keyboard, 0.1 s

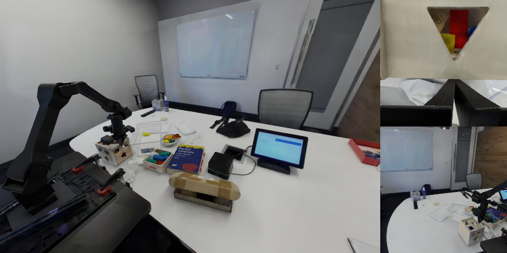R -440 454 672, -14 99 3, 45 3 89, 0. Camera 589, -1 46 89, 100 3 0

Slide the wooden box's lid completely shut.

> d4 r8 s1 z40
